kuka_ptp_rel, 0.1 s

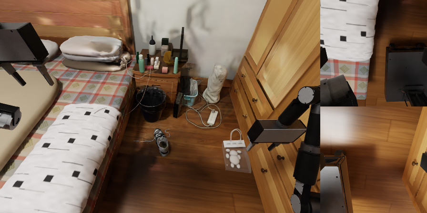R joints 126 -73 -84 -108 16 145 -1, 451 -416 703, -1 0 -100, 0 -100 0, 82. L joints -155 -75 114 -108 -73 149 -67, 528 381 987, 2 -3 -100, -2 -100 3, 82. Torso joints 341. Base. Head 0 47. Camera 143 0 1277, 69 -1 -72, -1 -100 0

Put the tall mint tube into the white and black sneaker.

SET_base({forward 1.6, left -0.3, turn_left 0.07})
